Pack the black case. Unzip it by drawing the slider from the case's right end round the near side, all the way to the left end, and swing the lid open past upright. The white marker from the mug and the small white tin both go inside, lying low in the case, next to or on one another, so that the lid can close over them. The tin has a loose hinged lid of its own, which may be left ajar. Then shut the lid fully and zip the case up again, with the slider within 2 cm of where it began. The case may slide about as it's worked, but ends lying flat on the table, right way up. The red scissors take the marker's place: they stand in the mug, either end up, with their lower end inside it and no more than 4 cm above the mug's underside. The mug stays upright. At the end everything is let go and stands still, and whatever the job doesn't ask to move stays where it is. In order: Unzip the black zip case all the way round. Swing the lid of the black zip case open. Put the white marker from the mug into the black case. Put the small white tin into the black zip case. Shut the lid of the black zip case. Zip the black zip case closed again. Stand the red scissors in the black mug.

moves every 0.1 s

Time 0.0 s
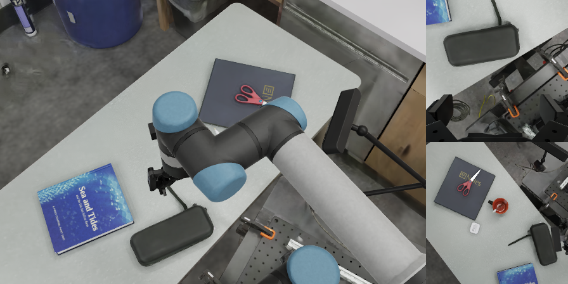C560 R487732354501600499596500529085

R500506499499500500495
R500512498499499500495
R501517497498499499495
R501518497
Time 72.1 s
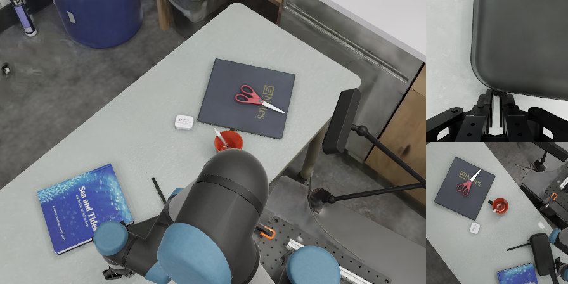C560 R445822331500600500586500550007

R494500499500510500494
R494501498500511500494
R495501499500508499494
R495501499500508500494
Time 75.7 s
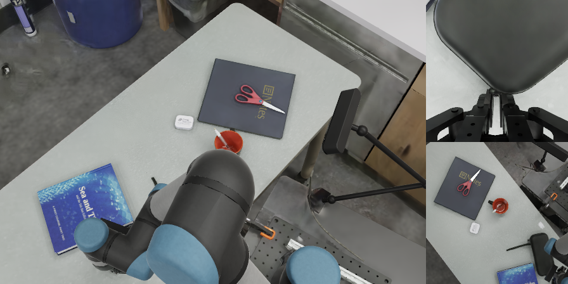C560 R434822333500600500593501464007

R497501503499513500494
R497501504499514500494
R497501504500514499494
R498501503500513499494
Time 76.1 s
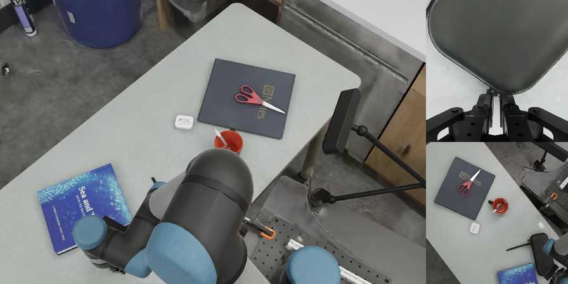C560 R433822334499600500587500451007

R498501503500513499494
R499501502500509500494
R499501502500508500494
R499501503500508500494
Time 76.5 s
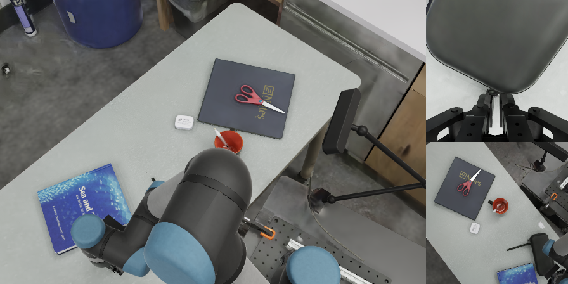C560 R432822335500600500579500439007

R498501503500510500494
R498501503500509500494
R499501502499507500494
R500501502499506500494
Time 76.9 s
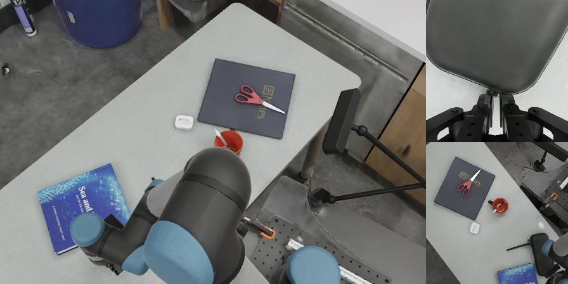C560 R431822336500600500572500431007

R500501502500505500494
R499501502500505500494
R499501502500505499494
R499501502499505499494
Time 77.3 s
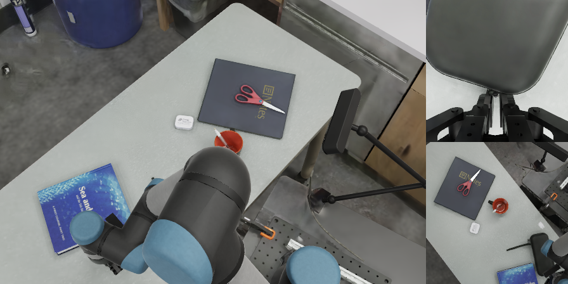C560 R431822337500600500567500426007

R500501502500505500494
R499501502500505500494
R499501502500505500494
R500501502500504500494
